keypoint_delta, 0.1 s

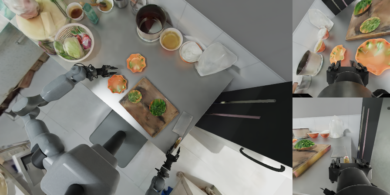R 246 1182 -328, 50 28 82, 85 -1 -52, 50. L -235 1121 268, 75 62 21, -32 63 -71, 39. Camera 1230, 0 100 5, 100 0 0

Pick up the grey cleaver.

R506505507502500498495501504 L504503510497500503501504491
